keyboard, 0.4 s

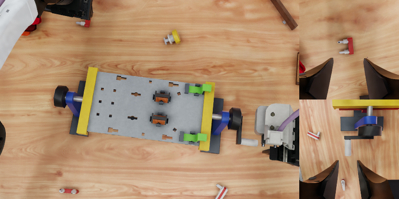R 220 614 70, -64 76 10, 13 -2 99, 33. L -170 681 389, 17 86 48, 97 -5 -25, 55. Camera 755, 0 97 24, 100 0 0

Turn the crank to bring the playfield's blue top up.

L> d2 f8 w8 q3 j1 x1
